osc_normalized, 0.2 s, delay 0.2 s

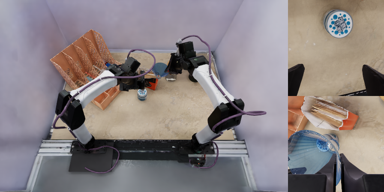R 378 -133 250, 60 35 -72, 3 -91 -42, 5. L 301 47 178, 42 -24 -87, -7 -97 23, 90. Camera -187 4 955, 49 -1 -87, 0 -100 1

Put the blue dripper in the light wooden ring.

[0.128, -0.123, 0.006, -0.002, -0.004, -0.133, 1.00, 0.010, -0.057, -0.104, 0.091, -0.022, -0.046, -1.00]
